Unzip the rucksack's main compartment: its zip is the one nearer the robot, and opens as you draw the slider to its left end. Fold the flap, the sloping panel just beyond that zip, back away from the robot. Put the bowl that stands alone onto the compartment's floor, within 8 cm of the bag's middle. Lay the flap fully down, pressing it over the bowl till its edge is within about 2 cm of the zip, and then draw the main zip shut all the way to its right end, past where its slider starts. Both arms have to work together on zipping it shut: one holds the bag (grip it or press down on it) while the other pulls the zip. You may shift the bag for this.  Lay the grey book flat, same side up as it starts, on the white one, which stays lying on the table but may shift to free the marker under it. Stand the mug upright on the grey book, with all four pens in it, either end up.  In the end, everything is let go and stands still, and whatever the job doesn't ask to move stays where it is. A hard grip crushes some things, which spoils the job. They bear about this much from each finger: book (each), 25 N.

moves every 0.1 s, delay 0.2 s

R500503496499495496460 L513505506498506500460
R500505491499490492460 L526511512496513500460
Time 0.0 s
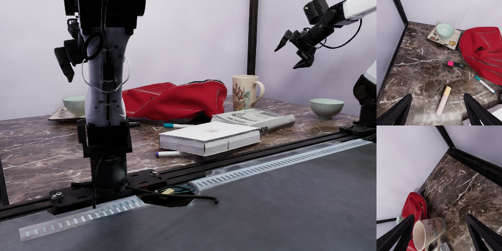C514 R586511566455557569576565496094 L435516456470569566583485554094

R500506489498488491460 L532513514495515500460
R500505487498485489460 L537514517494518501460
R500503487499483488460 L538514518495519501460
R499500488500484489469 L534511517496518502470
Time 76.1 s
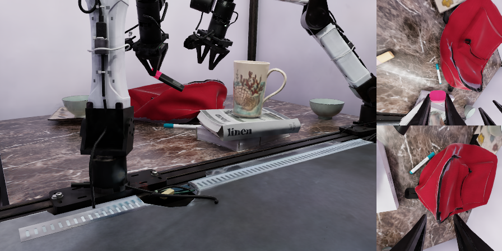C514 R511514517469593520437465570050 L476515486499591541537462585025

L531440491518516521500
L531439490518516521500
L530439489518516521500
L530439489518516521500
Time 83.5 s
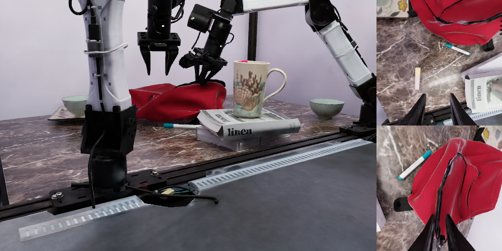C514 R507528519465591521440461570022 L475517468493596527598501519043

R504510498499499496490 L480525490484507496500
R503509498499499496490 L480525489483508495500
R503509499499499496490 L476527490482508494500
R503509498499499497490 L478523491484506495500
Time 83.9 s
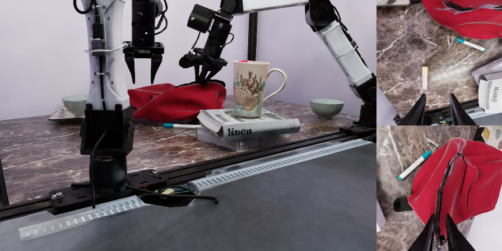C514 R507528519465591521440461570022 L465523468494599515599503516043

R504509498499499497490 L485518492487506494500
R504509498499499497490 L491511494490506494500
R504509498499499497490 L491510495490505494500
R504509498499499497490 L490509497491504494500
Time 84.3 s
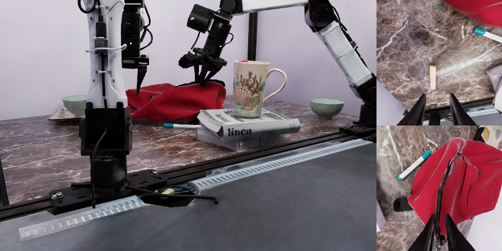C514 R506528519465591521440461570022 L456530466494600503599505513043

R504509498499499497490 L493507497492503494500
R504509498499499497490 L497505496493503494500
R504509498499499497490 L499504496494503495500
R504508498499499497490 L499504496494502495500
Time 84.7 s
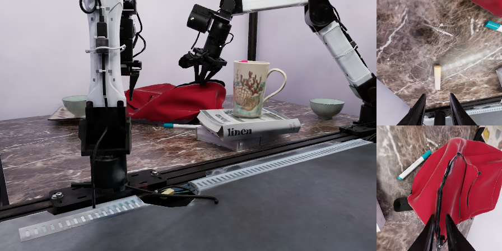C514 R506528519465591521440461570022 L451533466495600497599506511043

R504509498499499497490 L498505496494502495500
R504508498499499497490 L497505496494501495500
R504508498499499497490 L499503496495501495500
R504509498499499497490 L502501497495501495500
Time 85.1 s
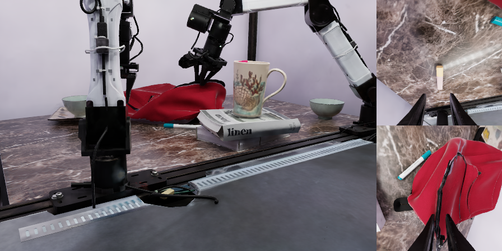C514 R506528519465591521440461570022 L449534466495600494599505509043

R504508498499499497490 L504499497496501495500
R504509498499499497490 L505499497497500495500
R504509498499499497490 L505500496497500495500
R504509498499499497490 L505500496497500495500
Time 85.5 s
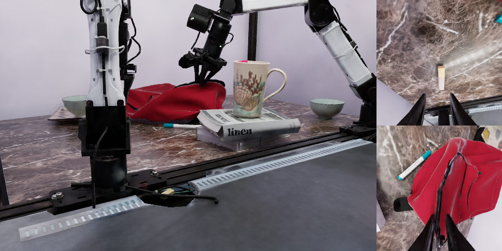C514 R506528519465591521440461570022 L449534466495600493600505509043

R504508498499499497490 L505500496497500496500
R504509498499499497490 L504500498498500497500
R504509498499499497490 L504500498
R504508498499499497490 L502500499
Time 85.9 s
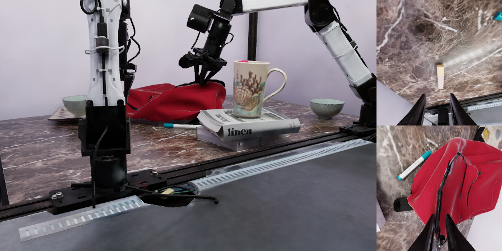C514 R506528519465591521440461570022 L449534465498600491600503509043

R504509498499499497490
R504508498499499497490
R504508498499499497490
R504509498499499497490 L500515499493500499500
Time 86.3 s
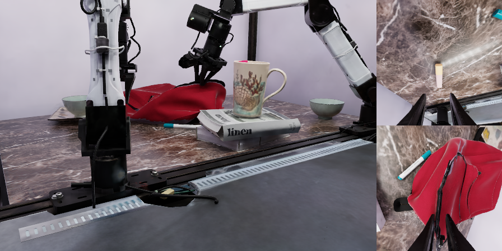C514 R506528519465591521440461570022 L450534465500600490600501509043

R504508498499499497490 L500530498486500498500
R504508498499499497490 L500531498485500498500
R504508498499499497490 L501535496484500498500
R504508498499499497490 L501528494486500498500
R504508498499499497490 L501525496487500498500
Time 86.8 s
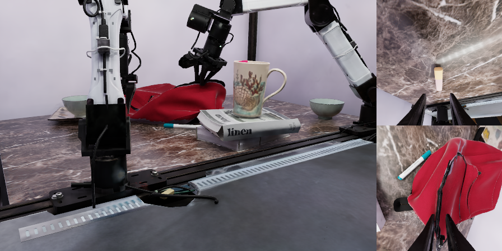C514 R506528519465591521440461570022 L450544465501597476600501508043

R504508498499499497490 L501519495490500499500
R504508498499499497490 L501516494493500499500
R504509498499499497490 L501512494496500500500
R504509498499499497490 L501513494
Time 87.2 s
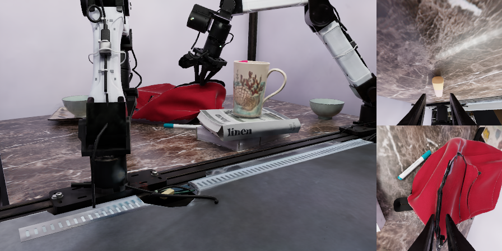C514 R506528519465591521440461570022 L450552464503594466600500508043

R504508498499499497490 L501516494
R504509498499499497490 L501517494
R504509498499499497490 L500516495
R504509498499499497490 L500515496
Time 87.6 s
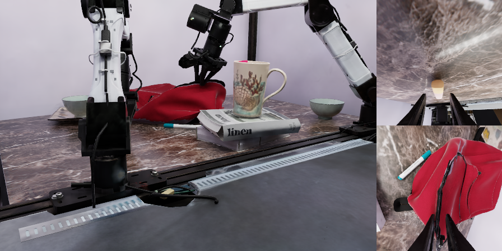C514 R506528519465591521440461570022 L450554464503594465600500508043

R504508498499499497490 L500515496
R504508498499499497490 L500514496
R504508498499499497490 L500512496
R504508498499499497490 L500509496
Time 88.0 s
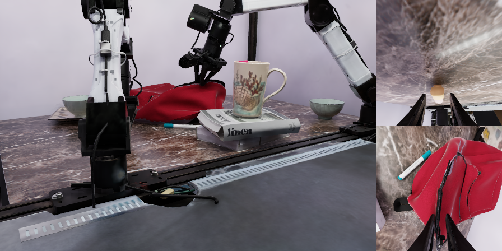C514 R506528519465591521440461570022 L450557464503594465600500508043

R504508498499499497490 L500507496498500500495
R504508498499499497490 L500506495498500500495
R504508498499499497490 L501506495498500500492
R504508498499499497490 L500505495498500500492
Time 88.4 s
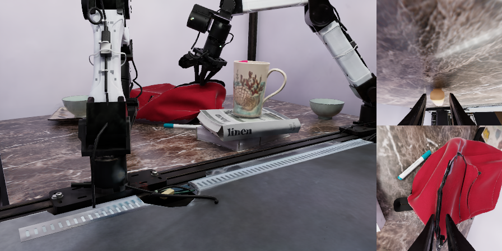C514 R506528519465591521440461570022 L450558464503594465600500508038

R504508498499499497490 L500503497499500500492
R504509498499499497490 L500502499499500500492
R504509498499499497490 L500500500500500500492
R504508498499499497490 L500500500500500500492
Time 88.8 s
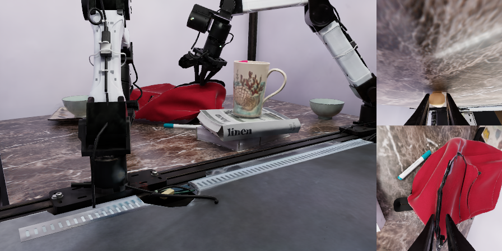C514 R506528519465591521440461570022 L450559463503593464600500508027

R504509498499499497490 L500499500500500500492
R504509498499499497490 L500499500500500500492
R504509498499499497490 L500499500500500500495
R504508498499499497490 L500499500500500500495
